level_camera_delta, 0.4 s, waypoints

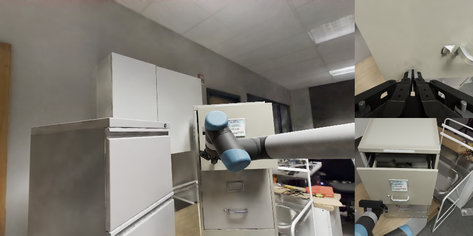R 161 125 801, 11 58 81, 99 0 -13, 1. Camera 616, 0 -10 100, 100 5 0

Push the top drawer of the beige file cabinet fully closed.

R505500535500500500499
